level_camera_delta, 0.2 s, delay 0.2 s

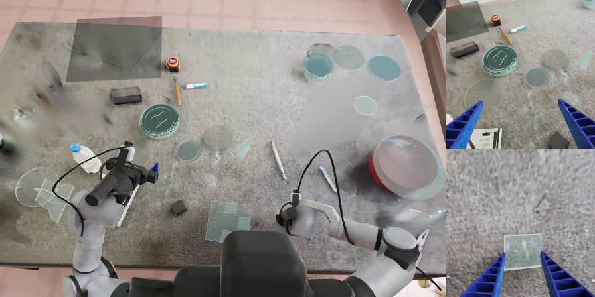R 294 1248 268, 3 97 24, 99 0 -14, 48. L -257 955 415, 22 57 79, 96 3 -28, 103. Camera 1263, 2 90 43, 100 -2 0

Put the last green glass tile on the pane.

R493477500500494500489
